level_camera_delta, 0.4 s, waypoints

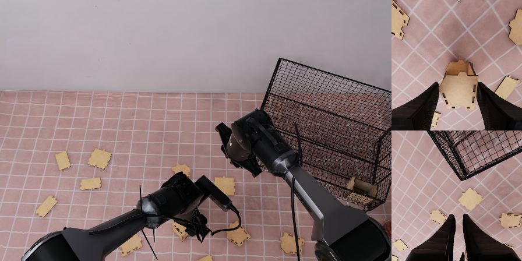R 95 786 344, -9 98 15, 61 17 -77, 12. L -22 872 213, -2 100 0, 71 1 -71, 51. Camera 939, 0 88 47, 100 -1 0

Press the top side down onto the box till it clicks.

R500500500500500500499 L490528492496500502489
